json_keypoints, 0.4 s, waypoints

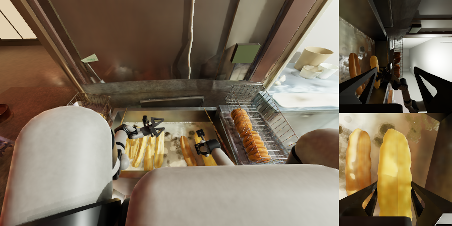R 440 -157 91, 44 -8 -89, 21 -96 20, 68. L 521 110 247, 41 -91 0, -1 0 100, 88. Base. Camera 63 63 841, 68 0 -73, -1 -100 -2
{"right": {"points": [386.8, -147.2, 198.5, 430.6, -115.0, 82.8, 449.5, -199.5, 100.1]}, "left": {"points": [472.1, 219.1, 246.6, 521.1, 109.7, 300.9, 521.7, 109.8, 192.6]}, "base": [0.0, 0.0, 0.000]}

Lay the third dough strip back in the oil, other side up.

{"right": {"points": [391.7, -157.2, 168.5, 435.8, -126.4, 53.0, 454.0, -208.3, 69.8]}, "left": {"points": [471.2, 218.8, 247.4, 521.2, 109.3, 301.5, 521.3, 110.2, 191.5]}, "base": [0.0, 0.1, 0.000]}
